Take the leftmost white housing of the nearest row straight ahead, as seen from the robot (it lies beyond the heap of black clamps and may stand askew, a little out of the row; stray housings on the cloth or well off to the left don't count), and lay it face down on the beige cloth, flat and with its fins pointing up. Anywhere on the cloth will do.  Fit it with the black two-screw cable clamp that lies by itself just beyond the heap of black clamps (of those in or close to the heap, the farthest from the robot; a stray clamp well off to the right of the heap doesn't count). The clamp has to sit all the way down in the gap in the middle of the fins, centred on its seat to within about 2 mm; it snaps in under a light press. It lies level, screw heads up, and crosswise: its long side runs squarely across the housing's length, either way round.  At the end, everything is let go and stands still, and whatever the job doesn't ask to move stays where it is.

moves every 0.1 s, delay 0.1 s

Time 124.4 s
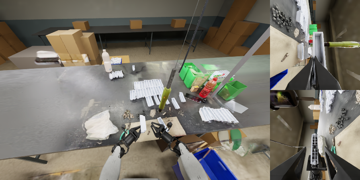C545 R527657326430500571500600500053e582646181 L511660323570501571501400500004e455646178 E500544

hold
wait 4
R488499505500500501490
R477499510500499501490
R471497512501499501494
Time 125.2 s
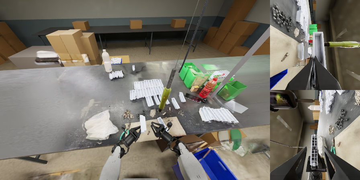C545 R526658327430500571500600500047e582646182 L511660323570501571501400500004e455646178 E500544

R471494510
R478496507
R480497505
R487498502500499500460
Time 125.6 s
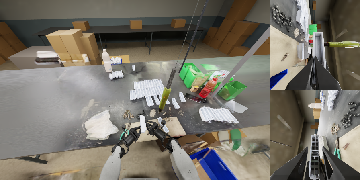C545 R515658331430499571500600501043e576648186 L511660323570501571501400500004e455646178 E500544

R494497501500499501460 Le495499502
R499498500500500500471 Le495499501
R499498499500500500476
R498498499500500500476
